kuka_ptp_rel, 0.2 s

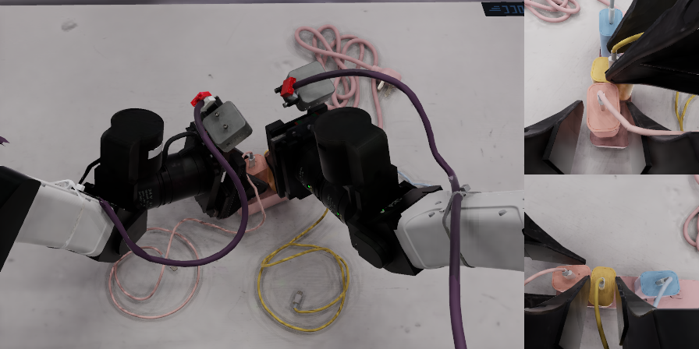R joints 35 102 47 33 7 3, 405 -48 91, 83 42 -36, 46 -89 0, 25. L joints -28 118 53 45 33 10, 400 -9 54, 44 -85 -27, -89 -46 0, 44. Camera -85 9 760, 56 -4 -83, -5 -100 1

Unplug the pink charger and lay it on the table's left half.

R: PTP_REL {A1 0.01, A2 -0.08, A3 0.03, A4 -0.08, A5 0.05, A6 0.04}
R: GRIP(0.0)
L: PTP_REL {A1 -0.04, A2 0.07, A3 0.06, A4 0.07, A5 -0.11, A6 -0.07}
L: GRIP(0.0)
